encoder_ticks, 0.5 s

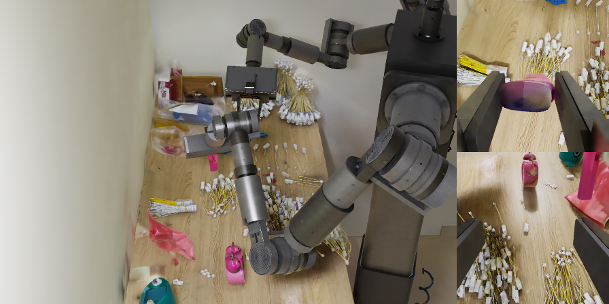R joints 150 -66 -128 -73 100 91 -60, 455 -111 293, -13 81 -58, 99 16 -1, 50. L joints -120 -87 134 -112 -35 85 0, 512 65 282, 27 -64 -72, -89 -45 7, 27. Camera 37 1524 1361, 23 -78 -58, -96 -28 0
3759,1297,595,1220,3189,3079,1361,50,686,1053,3578,769,1651,3018,2051,27

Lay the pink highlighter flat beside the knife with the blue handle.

3759,1297,595,1220,3189,3079,1361,50,702,1008,3674,772,1611,2885,2172,14
